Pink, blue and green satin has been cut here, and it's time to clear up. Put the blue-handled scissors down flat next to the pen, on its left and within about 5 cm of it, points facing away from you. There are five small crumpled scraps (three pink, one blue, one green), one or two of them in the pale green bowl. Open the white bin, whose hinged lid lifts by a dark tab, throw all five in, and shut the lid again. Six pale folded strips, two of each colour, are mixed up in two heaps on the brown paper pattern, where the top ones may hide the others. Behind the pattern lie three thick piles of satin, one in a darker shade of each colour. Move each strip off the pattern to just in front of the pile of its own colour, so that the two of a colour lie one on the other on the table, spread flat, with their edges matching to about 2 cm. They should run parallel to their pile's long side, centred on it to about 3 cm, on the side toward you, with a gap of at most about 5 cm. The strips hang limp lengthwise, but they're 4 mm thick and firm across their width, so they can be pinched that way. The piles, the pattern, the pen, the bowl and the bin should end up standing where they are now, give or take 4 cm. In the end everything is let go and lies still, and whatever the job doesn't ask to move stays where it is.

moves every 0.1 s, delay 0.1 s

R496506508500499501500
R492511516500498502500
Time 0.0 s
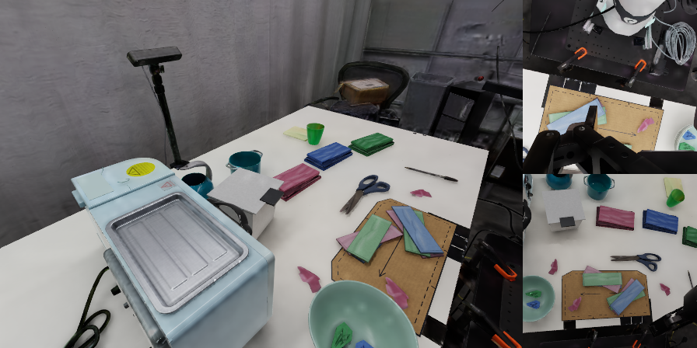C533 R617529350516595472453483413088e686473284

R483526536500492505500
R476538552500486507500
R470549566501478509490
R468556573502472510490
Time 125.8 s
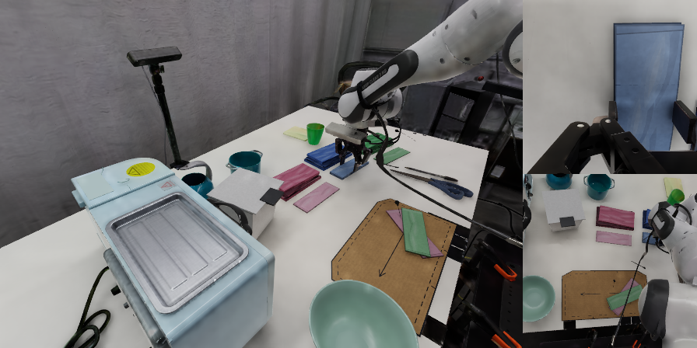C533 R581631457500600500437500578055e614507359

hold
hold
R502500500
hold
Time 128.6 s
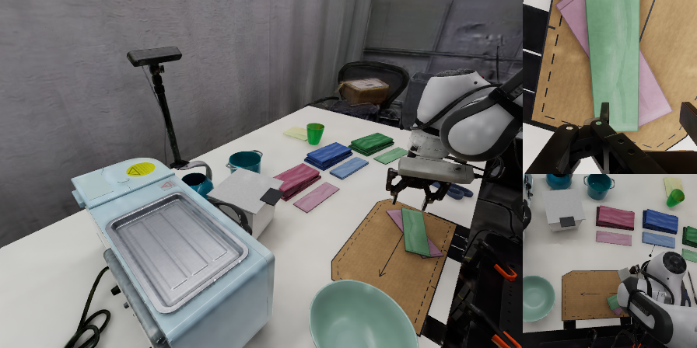C533 R599620384504600499409504540068e643469321

R505531474500498503500
R505525485500498503500
R505521490501498502500
R506514492
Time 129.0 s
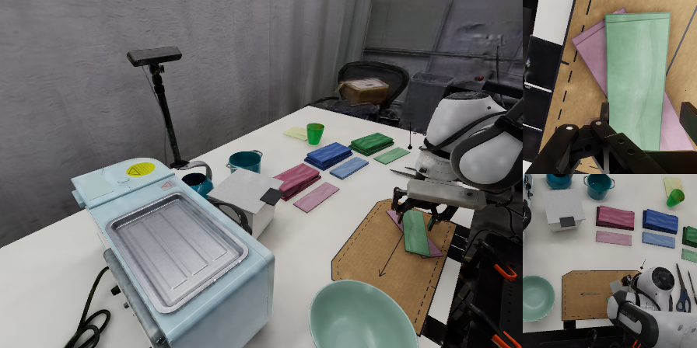C533 R600628376502600499408502539068e640470322

R505509492
R504504493
R503502493
R503501493500498503500
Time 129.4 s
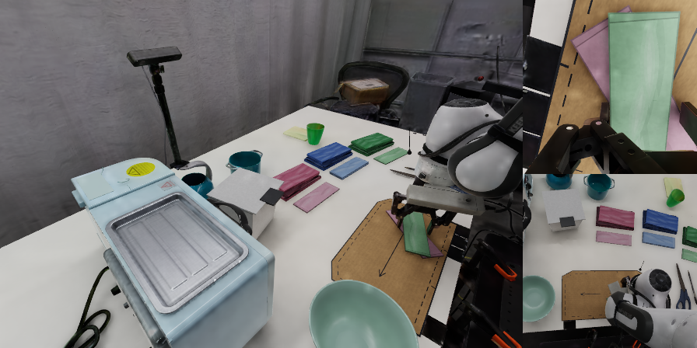C533 R601630376503600500408502539068e637471323

R503501493500498503500
R503501493
R503500495
R501499496
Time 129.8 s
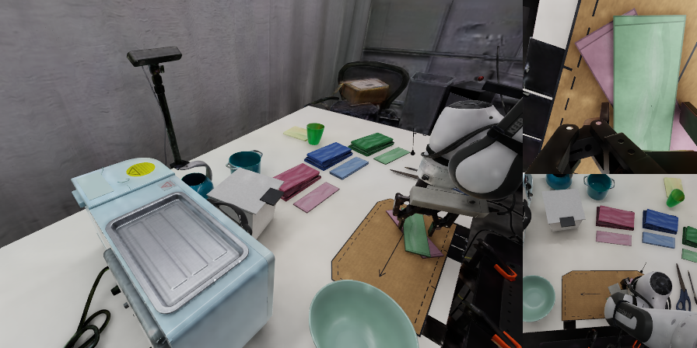C533 R602631375501600500407501538068e637471323

R499498498
R498497499
R498497500
R499498500
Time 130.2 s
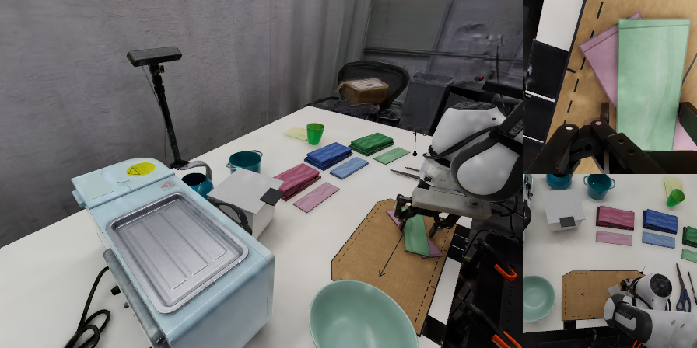C533 R602631374500600500407500537068e637471323

hold
hold
hold
hold
R501500499500500499460
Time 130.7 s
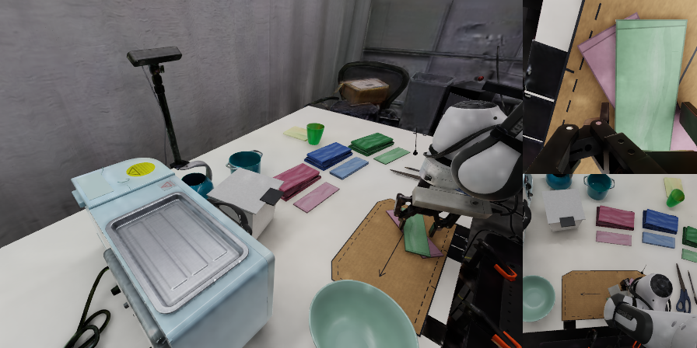C533 R602630374500600500407500537068e637471323

R501500499500500499460
R501500499500500499460
R501500500500501499460
R501500500500501499460
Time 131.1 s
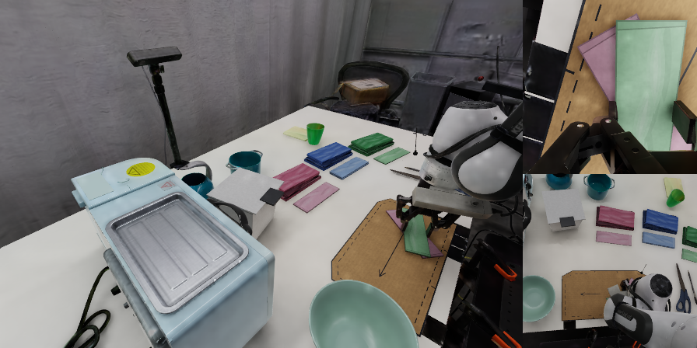C533 R601630374500600500407500537055e637471323

R501500500500501499460
hold
hold
hold
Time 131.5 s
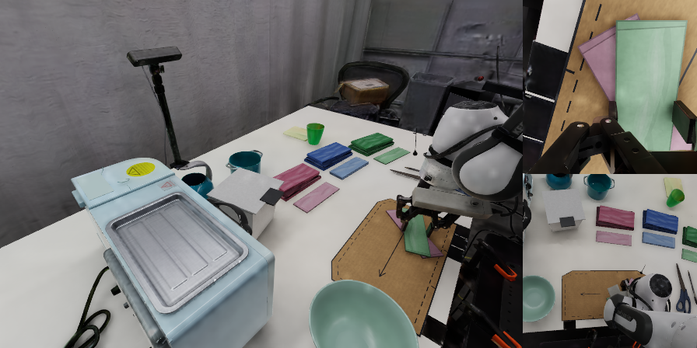C533 R602630374500600500407500537055e638471322

R501490500
R501479500
R501457505
R500437510499502502490
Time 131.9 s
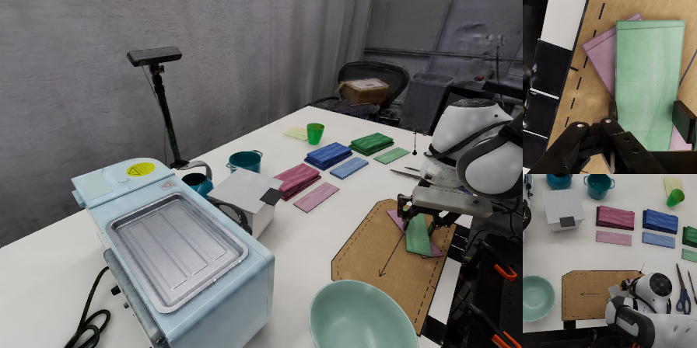C533 R602628374502600500407502537055e641470321

R505429532500505502490
R510427553500508503490
R518438573501511502490
R523451586500512501490
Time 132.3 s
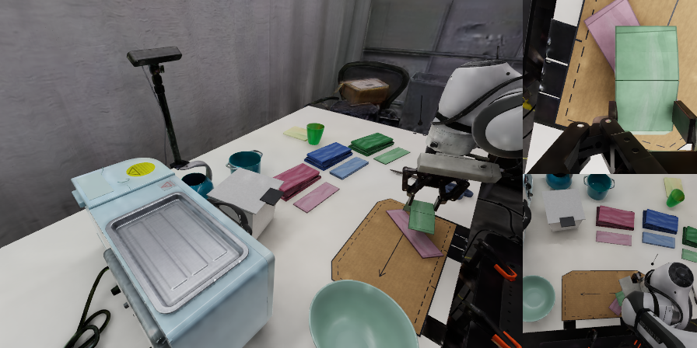C533 R604610382501600500410501543055e656466315

R525466593500512500490
R524477596499512499490
R521488599499513499490
R519496602499513498490
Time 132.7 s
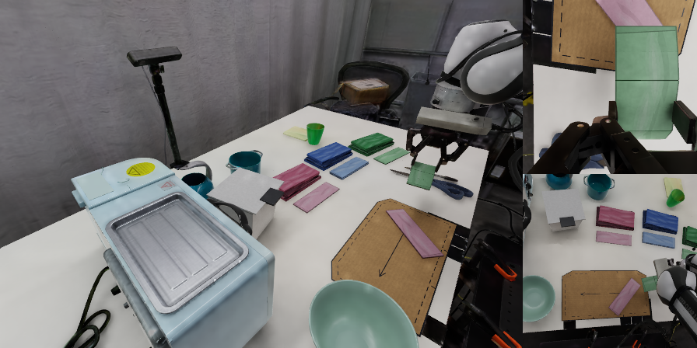C533 R613597407498600501418498557055e658467317

R518503604499513498490
R517509606498513497490
R517516607498513498490
R517521609498512498490
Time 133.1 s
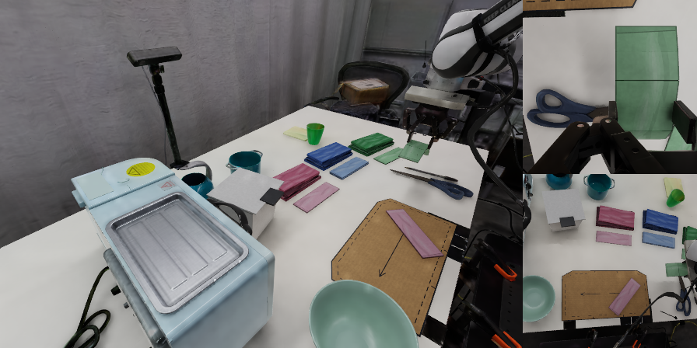C533 R622593434499600501430498571055e645472330

R516531608498511499490
R514540607498509499490
R509557600498507500490
R506572593498505501490
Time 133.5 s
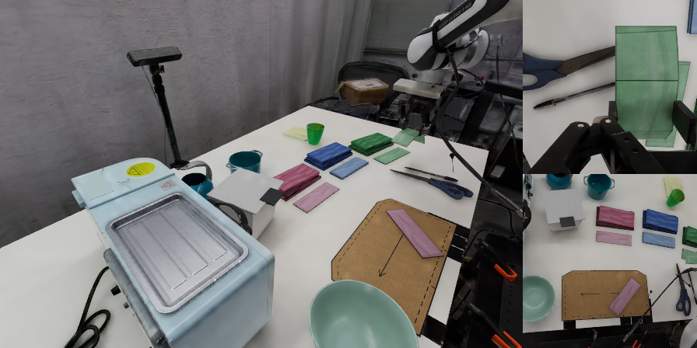C533 R631596461502600502442500581055e633485349

R499582570498502502490
R495586549498500503490
R490576530498498504490
R487561520499497504490
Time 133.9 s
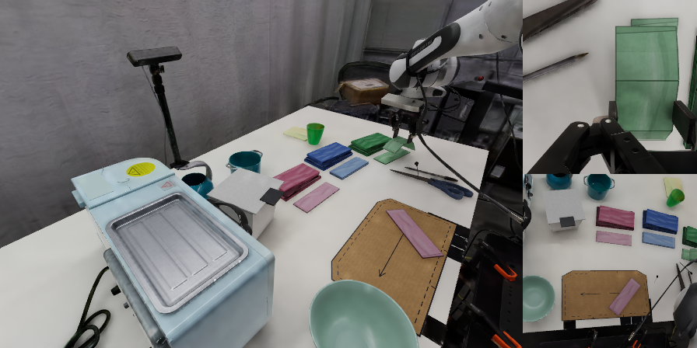C533 R636615478504600500447503585055e630504366

R486544516501497505490
R487532515502497505490
R489525512502498506490
R490522509502498506490
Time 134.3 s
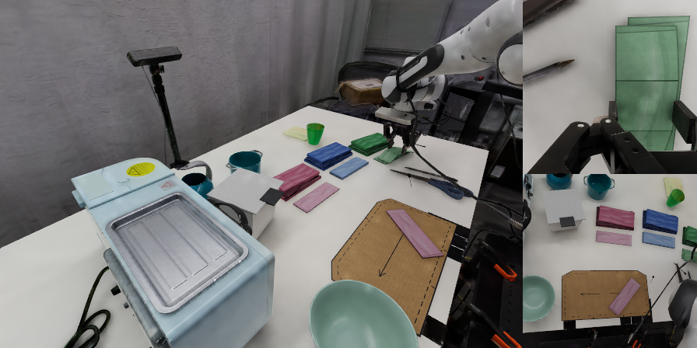C533 R635625480506600498446505584055e629512371

R491520509502498506490
R491519509502498506490
R491518509502498506490
R491517509502498506490
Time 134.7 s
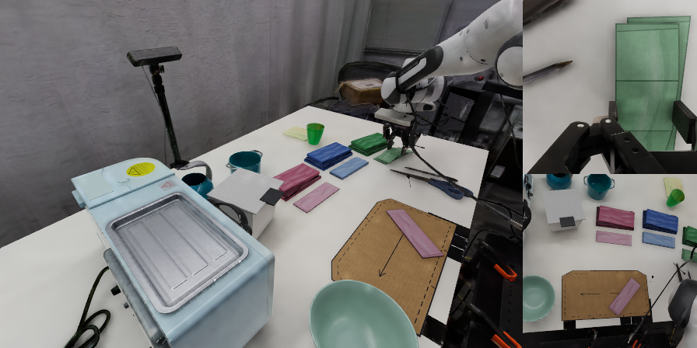C533 R635626480505600498447505584055e629513371

R491517509502497506490
R491517509502497505490
R493515508502498504490
R496511506501498503490
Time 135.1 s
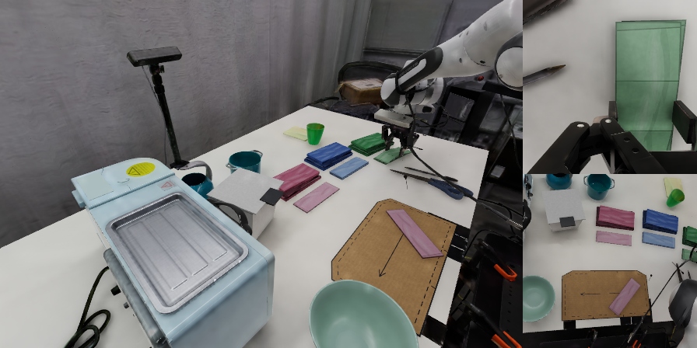C533 R633629481502600499446502584055e630514372

R498506504
R499500502
R499498500
R499498498
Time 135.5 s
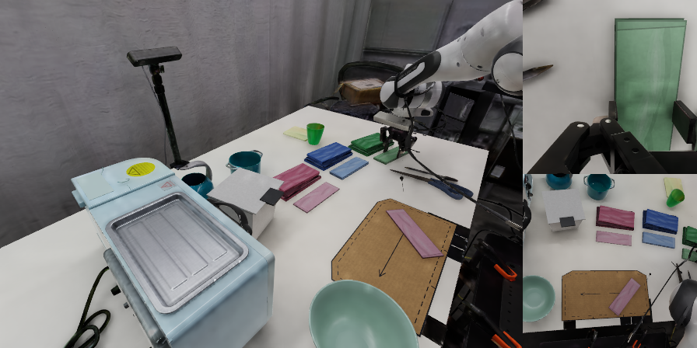C533 R633631482500600500444500583055e630516373

R499499498
R500499498
R500499498
R500499498
R500499498
R500499498
R500499498
R500499498
R500499498
R500499498
R500499498
R500499498
R500499498
R500499498500501499514
R500498498500501499513
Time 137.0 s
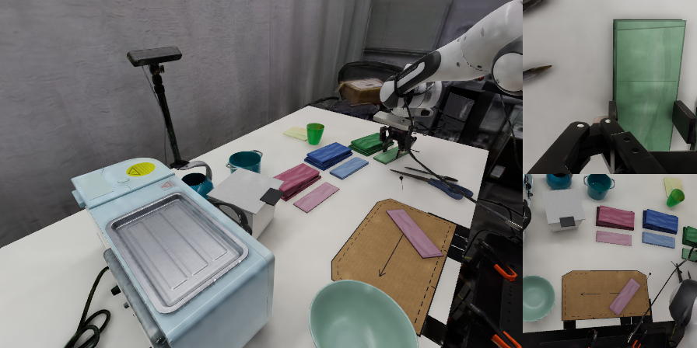C533 R632631483500600500444500583055e630516373

R501498498500501499513
R502498498500501499507
R503487498
R502477497
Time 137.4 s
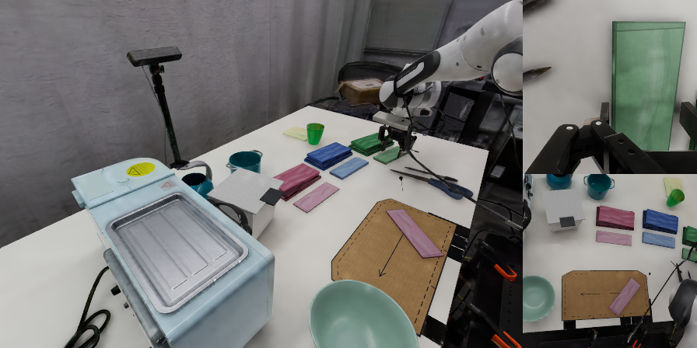C533 R632631483500600500444500583068e630515373

R497457483500497500500
R493440469499492500500
R486439443499485499500
R481444421498479500500
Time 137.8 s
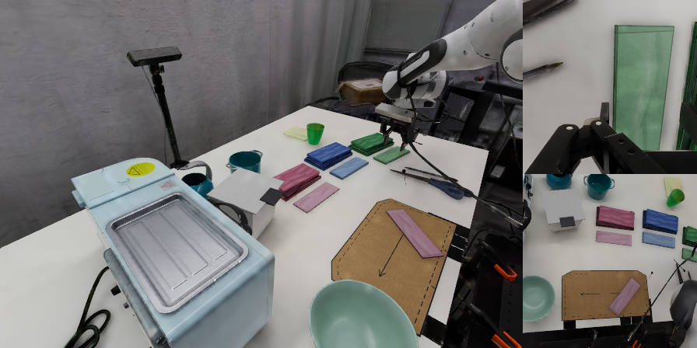C533 R631620480500600501442499581068e630508368

R478459402498474500500
R477473394499471500500
R478485391501468501500
R479492391502466501500
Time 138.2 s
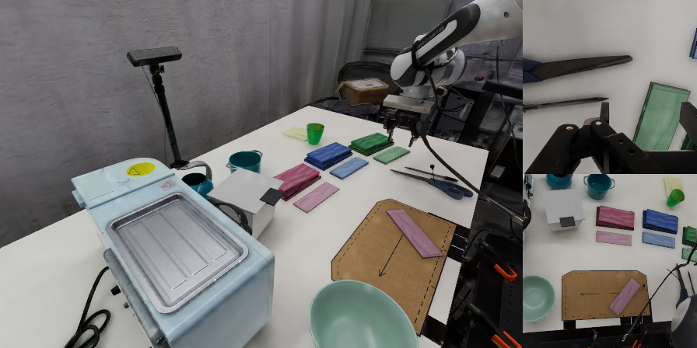C533 R623607457501600498425502566068e630488352

R480497392502464501500
R479499395502464502500
R478502398503464503500
R476505401503465503500
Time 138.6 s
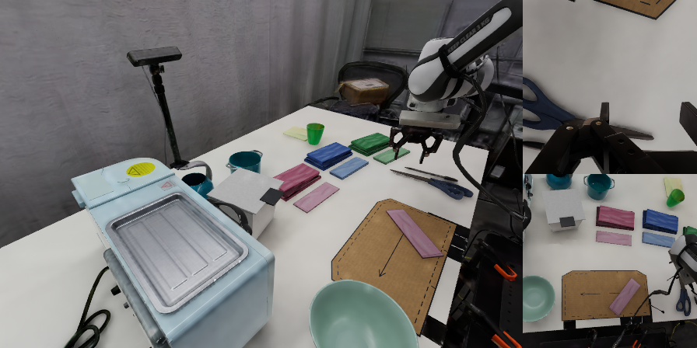C533 R616608426503600496408504539068e637475334

R476509404504467504500
R475512406504468504500
R474519412504472504500
R472525418503475504500
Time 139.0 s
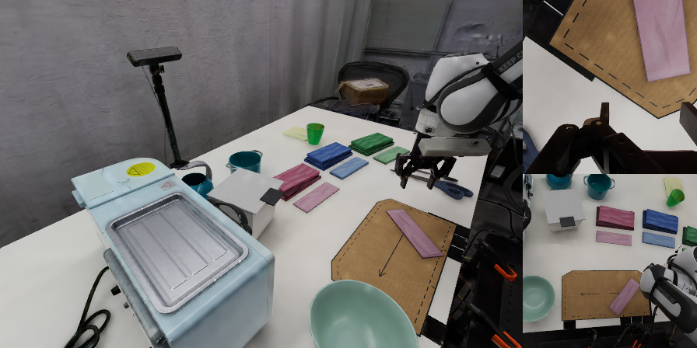C533 R608613396503600496400503509068e647469322

R477533437503482503500
R482539455504488502500
R489536479504493502500
R493533496503497502500
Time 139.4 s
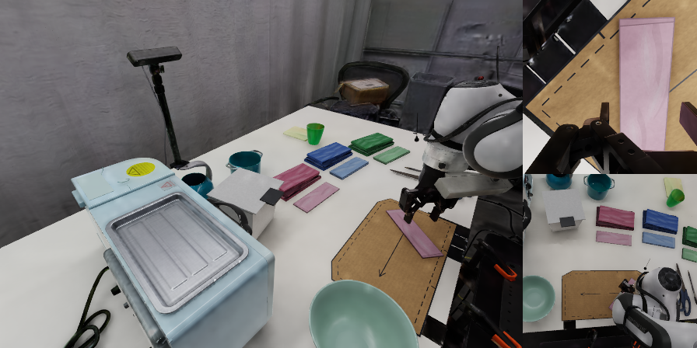C533 R602623373502600497400501491068e647468319

R496526505503498501500
R498521509503498501500
R497514510503498501500
R496508510503498501500
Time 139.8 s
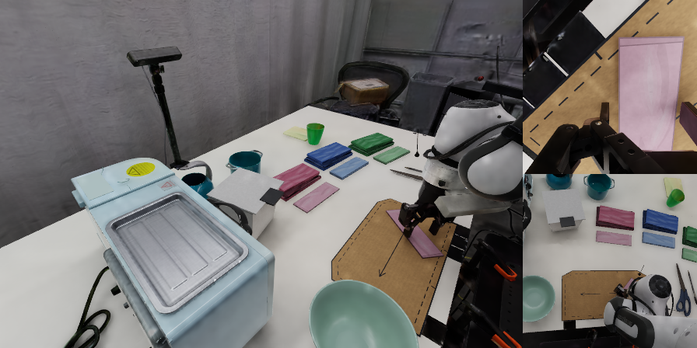C533 R603630370501600498400501491068e639470321

R495504511502498501500
R495502512502498501500
R494501512502498502500
R494501512503498502500
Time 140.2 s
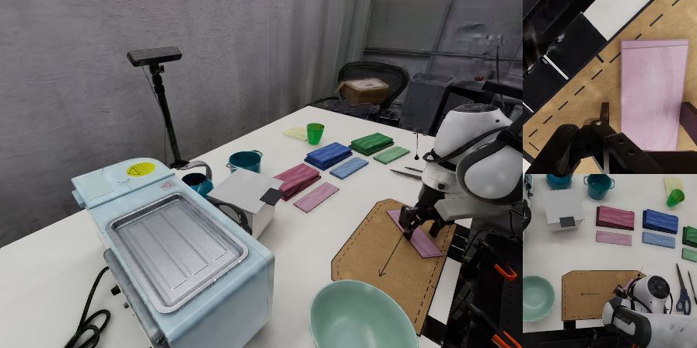C533 R603631370502600498400501490068e638471322

R495501511502499501500
R497502508
R498502505
R499501503
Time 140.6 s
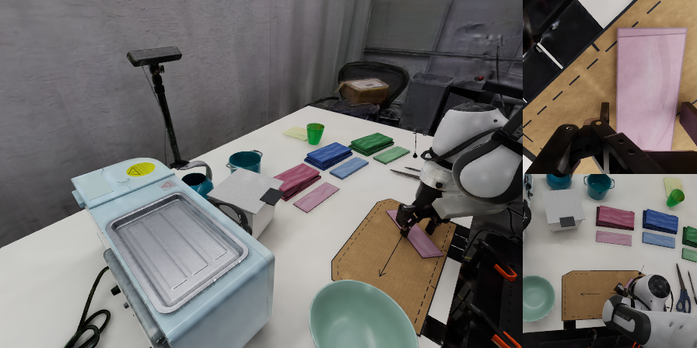C533 R602631372501600499401501489068e637471323

hold
hold
hold
hold
